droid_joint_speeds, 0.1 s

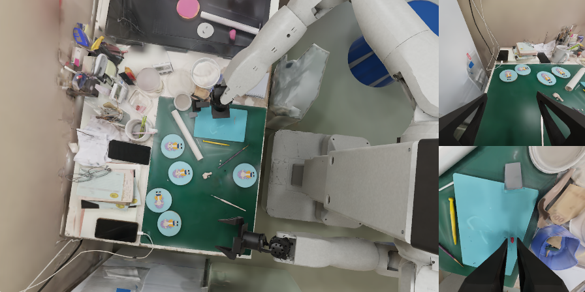R joints -61 -55 94 99 -125 -42 -46, 505 -222 31, 7 10 -99, 18 -98 -8, 17. L joints -31 3 2 -127 4 25 0, 452 232 152, 95 -2 -32, -2 -100 1, 89. Camera 483 -13 1214, 0 -6 -100, -99 -11 0

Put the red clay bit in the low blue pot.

[0.03, 0.03, 0.00, -0.05, 0.04, -0.01, 0.04, 0.82, 0.00, 0.00, 0.00, 0.00, 0.00, 0.00, 0.00, 0.01]
